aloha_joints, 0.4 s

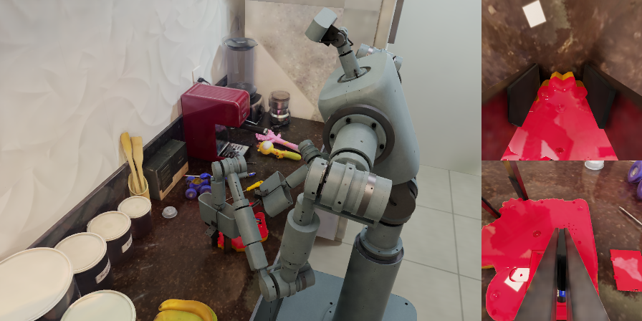R joints 132 -97 -145 -107 -16 77 28, 317 88 54, 66 35 -66, 46 -89 -1, 0. L joints -125 -95 135 -119 -3 127 -117, 355 213 15, -1 -1 -100, 94 -34 -1, 48. Camera -27 995 948, 31 -77 -56, -93 -37 0
[-2.180, -1.652, 2.358, -2.075, -0.046, 2.213, -2.046, 0.54, 2.297, -1.700, -2.526, -1.859, -0.273, 1.338, 0.484, 0.00]

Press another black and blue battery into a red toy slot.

[-2.183, -1.654, 2.347, -2.072, -0.029, 2.212, -2.069, 0.03, 2.292, -1.716, -2.531, -1.843, -0.298, 1.356, 0.491, 0.00]
